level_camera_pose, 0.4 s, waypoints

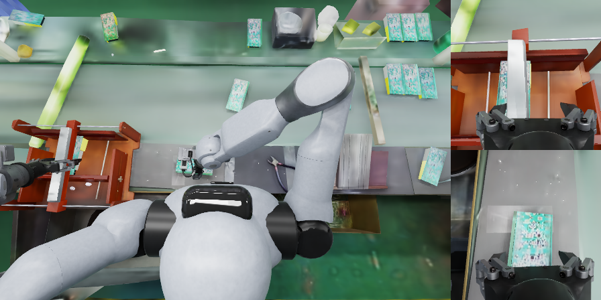R -137 897 164, -33 94 6, -1 -6 100, 89. L -571 752 156, 1 91 42, 100 0 -3, 89. Camera 934, 0 97 25, 100 0 0
R466724291467594506499494600089 L357688289501591542600500497089

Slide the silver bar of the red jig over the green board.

R469716298465593512517494598090 L367688289502591542600500497090
